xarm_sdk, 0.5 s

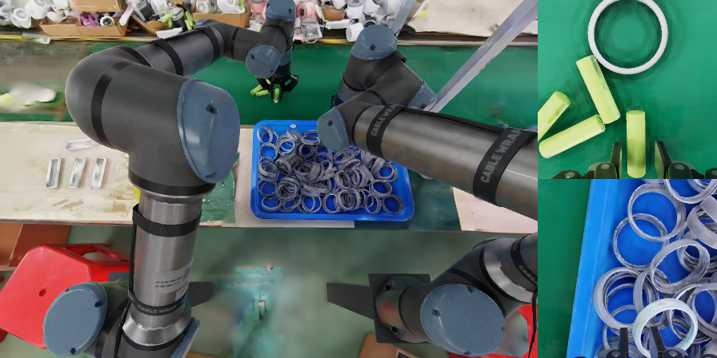R 487 -198 83, 0 0 -100, -99 -16 0, 20. L 677 -24 14, 0 0 -100, -11 -99 0, 29. Camera 69 3 747, 36 0 -93, 1 -100 0
right.set_servo_cartesian([487.4, -198.3, 83.0, 179.9, 0.1, -80.5])
right.set_gripper_position(197)
left.set_servo_cartesian([676.8, -23.5, 14.2, 179.9, -0.1, -6.2])
left.set_gripper_position(285)

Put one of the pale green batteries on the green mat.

right.set_servo_cartesian([487.1, -198.6, 81.8, 179.9, 0.1, -80.6])
right.set_gripper_position(196)
left.set_servo_cartesian([676.6, -22.7, 9.3, 180.0, -0.1, -6.1])
left.set_gripper_position(0)
